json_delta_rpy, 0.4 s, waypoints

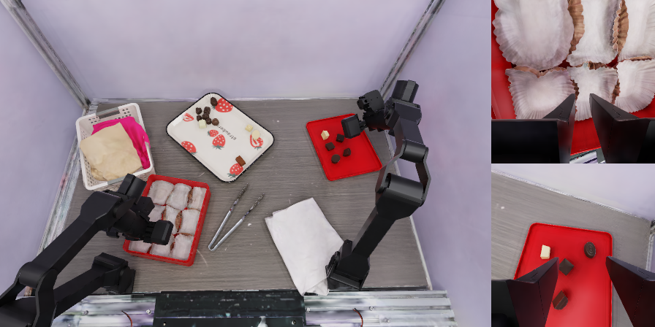R 473 -423 132, 60 20 -78, 36 -93 4, 50. L 114 226 53, -6 -22 -97, -20 -95 23, 15. Camera -115 -48 920, 48 0 -88, -1 -100 0

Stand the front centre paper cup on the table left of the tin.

{"left": {"position": {"x": -9.8, "y": 1.5, "z": -24.2}, "rotation": {"roll": -0.3, "pitch": 0.1, "yaw": -0.1}, "grip": 0.18}}
